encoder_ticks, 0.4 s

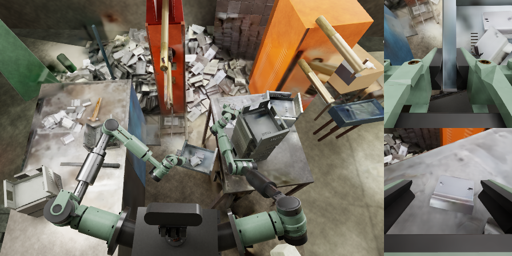R joints -46 102 111 -36 119 -39 -116, 831 -342 32, 73 -36 -58, -43 -90 1, 75. L joints -1 87 17 -109 -52 75 -118, 411 27 85, 44 -12 -89, -26 -97 0, 12. Camera -104 -48 1385, 49 1 -87, 3 -100 1
1530,3206,3307,1638,3399,1607,729,75,2034,3043,2246,810,1451,2898,711,12

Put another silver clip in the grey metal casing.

1521,3214,3321,1642,3336,1614,785,75,2034,3043,2246,810,1451,2898,711,0
